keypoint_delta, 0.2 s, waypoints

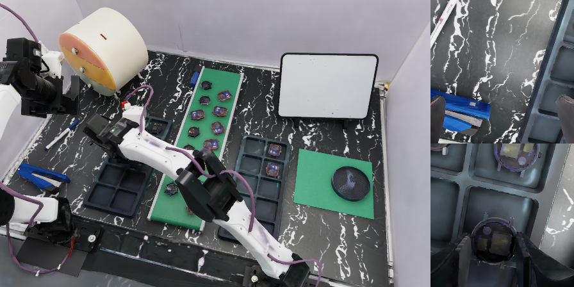R -225 840 513, 4 81 58, 100 -2 -5, 36. L -410 690 559, -1 86 52, 100 0 1, 89. Camera 888, 0 83 55, 100 0 0

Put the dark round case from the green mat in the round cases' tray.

R500509504518490513490490511 L499501499502498502502500503
